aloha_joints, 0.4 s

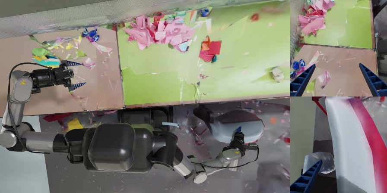R joints 39 -35 -52 -60 94 -39 87, -68 -741 -29, 33 -48 -81, -94 -10 -33, 82. L joints -32 100 -17 -104 -45 -71 -26, 347 251 292, 15 -62 -77, -98 -20 -3, 100. Camera 303 -211 1168, -9 12 -99, -1 -99 -12
[-0.553, 1.740, -0.295, -1.817, -0.779, -1.236, -0.454, 0.99, 0.682, -0.603, -0.908, -1.052, 1.644, -0.678, 1.521, 0.81]

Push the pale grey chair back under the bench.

[-0.553, 1.740, -0.295, -1.817, -0.779, -1.236, -0.454, 1.00, 0.637, -0.667, -0.859, -1.062, 1.701, -0.687, 1.640, 0.80]
